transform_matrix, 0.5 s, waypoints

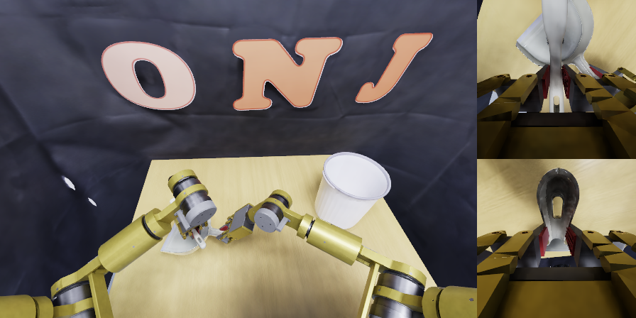R 477 60 103, 16 51 -84, -96 27 -2, 25. L 434 145 191, 17 8 -98, 56 -83 3, 18. Base. Camera 58 -1 912, 71 0 -70, 0 -100 0
right matrix: -0.216 -0.963 0.159 0.477 -0.815 0.267 0.513 0.060 -0.537 -0.019 -0.843 0.103; gripper: 0.025
left matrix: 0.810 0.562 0.169 0.434 0.557 -0.827 0.079 0.145 0.185 0.030 -0.982 0.191; gripper: 0.018
base: 0.000 0.000 0.000

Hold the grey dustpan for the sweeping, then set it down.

right matrix: -0.227 -0.963 0.147 0.460 -0.820 0.271 0.505 0.064 -0.526 -0.006 -0.851 0.085; gripper: 0.000
left matrix: 0.810 0.561 0.170 0.434 0.556 -0.827 0.079 0.144 0.184 0.031 -0.982 0.191; gripper: 0.000
